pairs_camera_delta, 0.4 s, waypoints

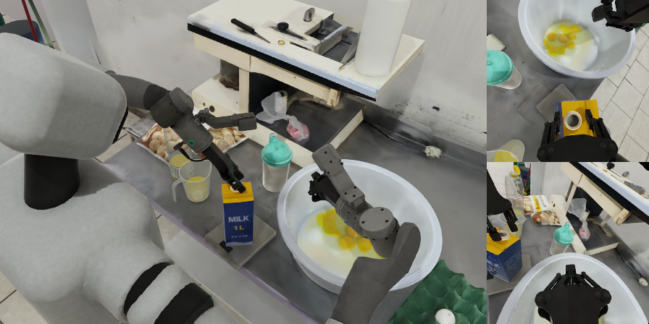R 170 33 892, -29 -37 88, 83 -55 4, 0. L -8 49 947, 59 65 48, 10 53 -84, 48. Camera 932, 0 -70 -71

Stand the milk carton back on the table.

R: position x=+0 y=+0 z=+0 rotation rx=+0.1 ry=+0.1 rz=-0.1 | L: position x=-7 y=+2 z=+0 rotation rx=+0.2 ry=+0.1 rz=+0.1 grip=-44
